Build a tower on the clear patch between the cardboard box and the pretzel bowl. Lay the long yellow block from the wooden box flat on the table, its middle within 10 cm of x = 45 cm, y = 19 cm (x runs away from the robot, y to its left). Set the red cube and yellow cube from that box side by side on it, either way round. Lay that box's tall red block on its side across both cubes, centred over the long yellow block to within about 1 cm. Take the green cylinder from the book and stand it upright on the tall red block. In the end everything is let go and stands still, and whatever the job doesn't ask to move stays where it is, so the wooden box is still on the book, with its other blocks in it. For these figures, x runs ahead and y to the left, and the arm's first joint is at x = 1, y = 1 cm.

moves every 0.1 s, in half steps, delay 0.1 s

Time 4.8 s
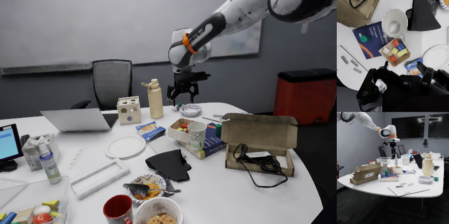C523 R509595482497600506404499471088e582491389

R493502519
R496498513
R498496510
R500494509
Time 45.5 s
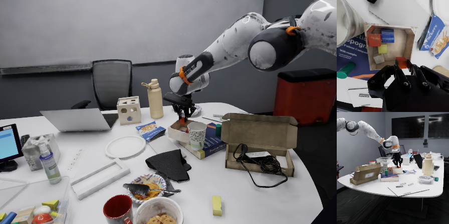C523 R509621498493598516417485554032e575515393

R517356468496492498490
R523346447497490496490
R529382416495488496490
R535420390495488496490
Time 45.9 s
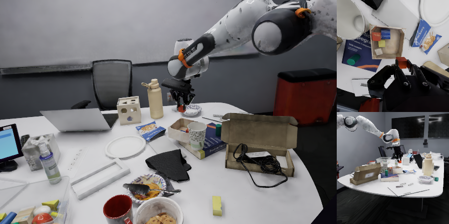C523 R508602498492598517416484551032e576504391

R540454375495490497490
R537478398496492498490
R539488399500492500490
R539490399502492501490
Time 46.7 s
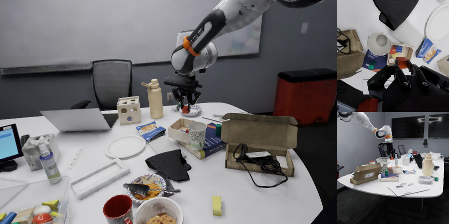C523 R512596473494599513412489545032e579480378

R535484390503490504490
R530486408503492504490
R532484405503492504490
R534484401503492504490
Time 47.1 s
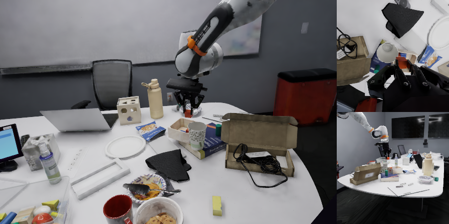C523 R514595462494599512410490542032e581473372

R534486392503492504490
R528486409503494504490
R528490405503494504490
R529494401503494504490
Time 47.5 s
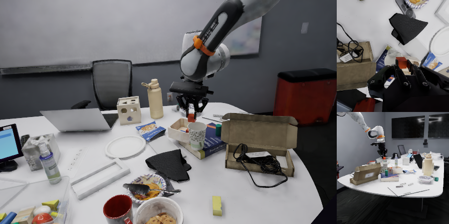C523 R517596450494599511408490538032e584468366

R531500393503494504490
R527498411505498504490
R526502408505498504490
R525506406504496506490
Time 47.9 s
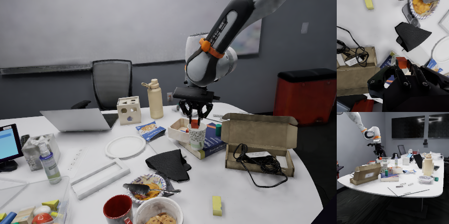C523 R519597439495599511407491535032e586464362

R528510396502496505490
R523506414502496505490
R522508411502496505490
R523512409504496506490
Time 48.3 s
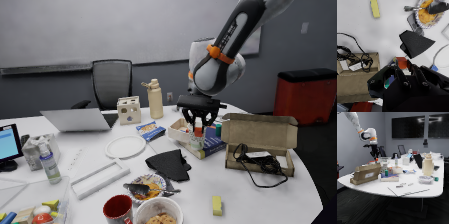C523 R521601427495599511405492532032e587461358

R525518401504496506490
R522512417502498505490
R521516415502496505490
R521518415502496505490
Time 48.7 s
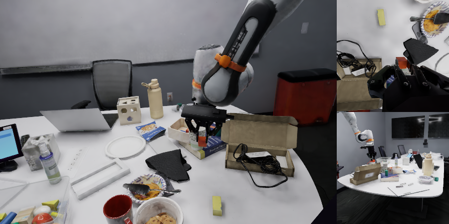C523 R523605416495599511404492529032e587460355

R521526404502494505490
R518518420502496505490
R519520418501496507490
R520522416501496507490
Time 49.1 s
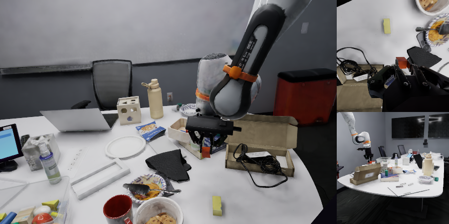C523 R525610406495599510403493525032e586460353

R521528408502496505490
R519522423502498505490
R516530424502498505490
R518540429502496505490
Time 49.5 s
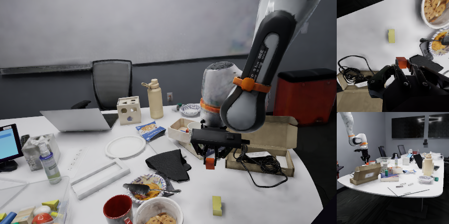C523 R527615395495599510403493522032e584460351

R521550428502496505490
R520544443502496505490
R517548455502498505490
R513546468502498505490
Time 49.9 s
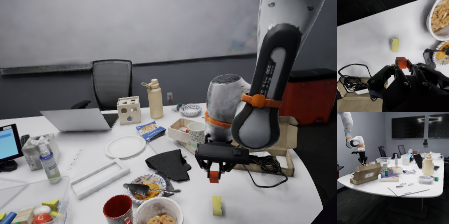C523 R528622386494599509402493519032e580463349

R510544474
R508540475502498505490
R505534476
R501522480
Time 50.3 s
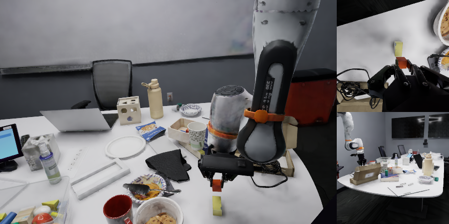C523 R530629383494599510402493517032e575467350

R498518486502502505490
R494514488501502507490
R494514490501502507490
R495516491501502507490
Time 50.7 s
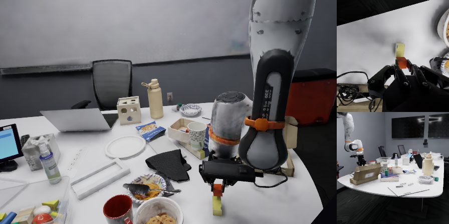C523 R530632382494599510401493516032e572469350

R498518490499502506490
R498516490499504506490
R496510489499504506490
R497504492499504506490
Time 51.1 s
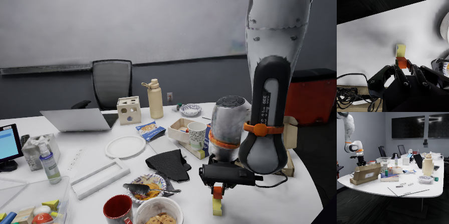C523 R531635382495599510401493515032e570471351

R496498494501504507490
R496496494501504507490
R497494492501504507490
R499494493499504506490
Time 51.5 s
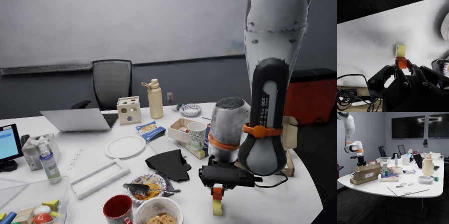C523 R530635382494599510401493515032e569472351

R502496492
R504496491
R507496494
R506496496
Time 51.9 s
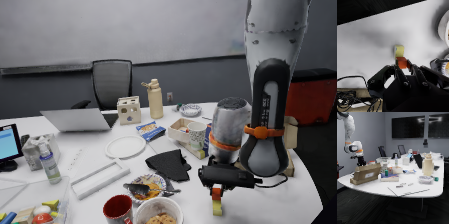C523 R529635381492599510402491516032e569472352

R504496500
R502496501
R500496500
R500496500
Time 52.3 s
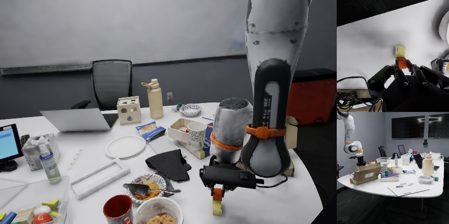C523 R530636381492599510402490517031e569472352

R498496499
R498496499
R500496500
hold
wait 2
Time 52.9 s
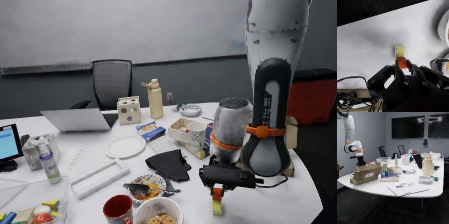C523 R530635381492599510402490517031e569472352

R501504498
R502510496
R502514496
R501516498
R500516500
R499516502
R499516502
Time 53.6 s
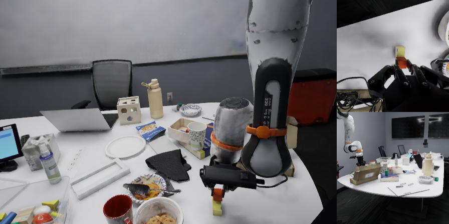C523 R530635380492599510402490517031e569472352

R499516502
R497514501
R495510502
R492508503
R492504503
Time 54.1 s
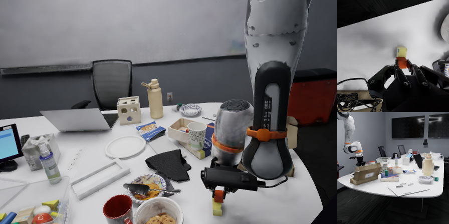C523 R531637380492599510402491517031e569473352

R495502502
hold
hold
hold
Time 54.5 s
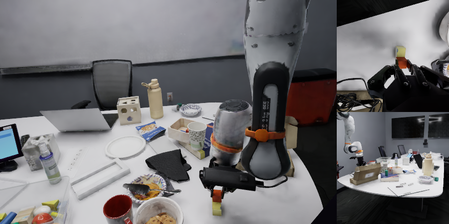C523 R530637380492599510402490517031e568473352

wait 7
R503502499501500498522
R503500499501500498522
R503500499501500498522
R501496503500500500514
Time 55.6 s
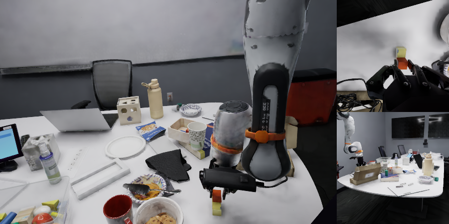C523 R530638380492599510402491517044e568474352

R498472508
R496454509
R496426518500504500500
R498402523498506499500
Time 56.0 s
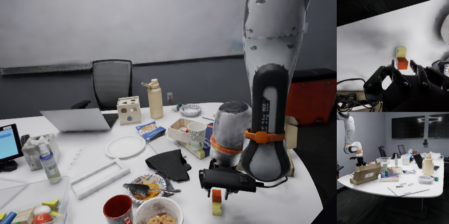C523 R530637380492599510402491517053e568473351

R496384556496508498500
R496376582495510497500
R497392598495512497500
R498412603494510499500
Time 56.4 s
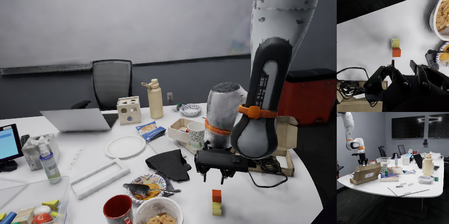C523 R528625389494599510403492521053e577466351

R497434594496510500500
R496456564496506500500
R491464560495506497487
R490464564495506497487
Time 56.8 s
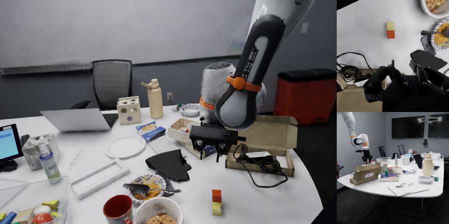C523 R527616404495599509404493527052e584462355

R485460577494506499491
R491466566496506500500
R490468573496506500500
R491470575495506497500
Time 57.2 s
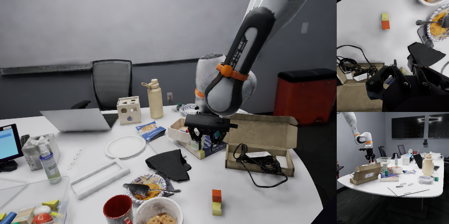C523 R526611414497600508405494530041e585462357

R486468584495506497500
R488476572494506499500
R489478579496506500500
R489480583495506497500
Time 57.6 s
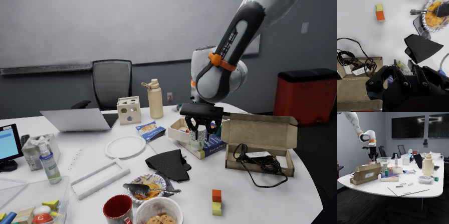C523 R524607425498600507406496533041e586463360

R487478591495508497500
R489482579496506498500
R489484583496506498500
R491486589495508497500
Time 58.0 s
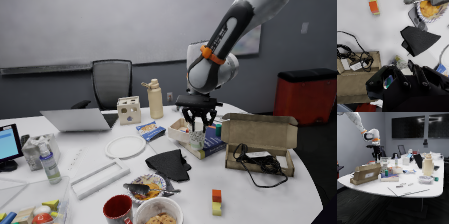C523 R522604435499600505407497537041e584466364

R490484599495508497500
R492486587496506498500
R492490591496506498500
R491494593496508498500
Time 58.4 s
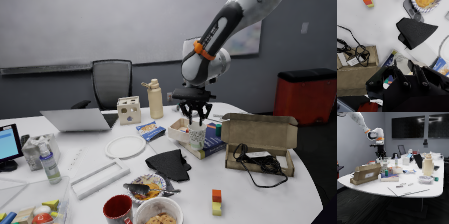C523 R520602447500600504408498540041e583470369

R490494604495508497500
R493496590496508498500
R493500594496508498500
R491502598496508498500
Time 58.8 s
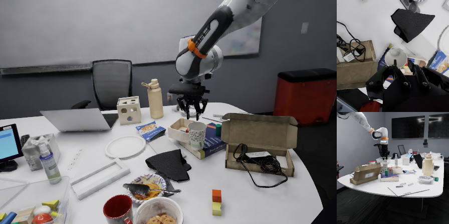C523 R519601458501600503410500543041e580476375

R489502608495508497500
R493502594496508498500
R495522590496508498500
R496542587496508498500
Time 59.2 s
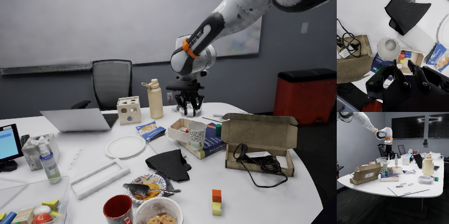C523 R517602470502600501411501546041e578485381

R495558589496510498500
R498548574496508498500
R499558562498510499500
R499562548498510499500
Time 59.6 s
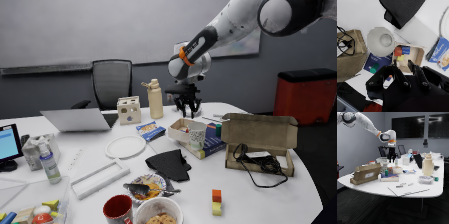C523 R515610478503600499413503548041e575497387

R501560540498510499500
R504552533498510499500
R507542528500510500500
R510534525500510500500
